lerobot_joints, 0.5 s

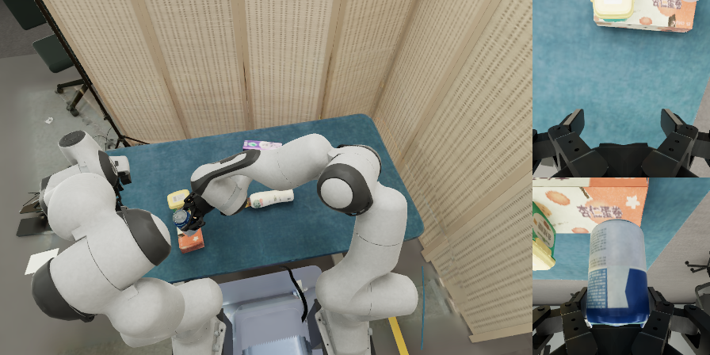R joints -8 31 63 -127 63 162 19, 340 284 175, -19 76 -62, -98 -22 3, 61. L joints 16 -9 14 -137 3 128 57, 410 491 238, -1 1 -100, -96 -27 0, 85. Camera -168 11 1176, 55 -3 -83, -9 -100 -2
{"right_j1.pos": -8.5, "right_j2.pos": 31.0, "right_j3.pos": 62.5, "right_j4.pos": -127.1, "right_j5.pos": 62.9, "right_j6.pos": 161.8, "right_j7.pos": 18.6, "right_grip.pos": 72, "left_j1.pos": 16.1, "left_j2.pos": -8.8, "left_j3.pos": 14.2, "left_j4.pos": -136.6, "left_j5.pos": 3.1, "left_j6.pos": 127.9, "left_j7.pos": 57.2, "left_grip.pos": 100}

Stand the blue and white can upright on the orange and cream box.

{"right_j1.pos": -11.9, "right_j2.pos": 46.2, "right_j3.pos": 67.6, "right_j4.pos": -123.0, "right_j5.pos": 69.2, "right_j6.pos": 167.1, "right_j7.pos": 2.7, "right_grip.pos": 25, "left_j1.pos": 16.1, "left_j2.pos": -8.8, "left_j3.pos": 14.2, "left_j4.pos": -136.6, "left_j5.pos": 3.1, "left_j6.pos": 127.9, "left_j7.pos": 57.2, "left_grip.pos": 99}
